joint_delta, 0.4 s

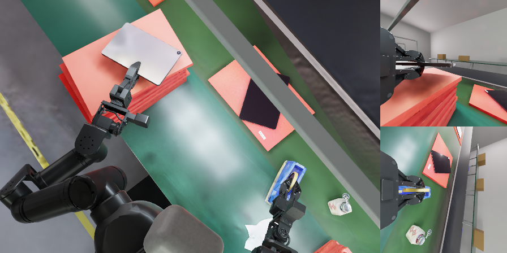R joints 0 -20 11 -128 -24 58 -3, 512 -133 161, 79 30 -53, 36 -93 0, 13. L joints 59 20 31 -144 -49 30 -4, 310 542 289, 86 48 -17, -14 -10 -98, 10. Camera 180 71 1395, 12 16 -98, 79 -61 0

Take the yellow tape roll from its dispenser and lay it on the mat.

R502512495446490534482487 L530503533514522508500490
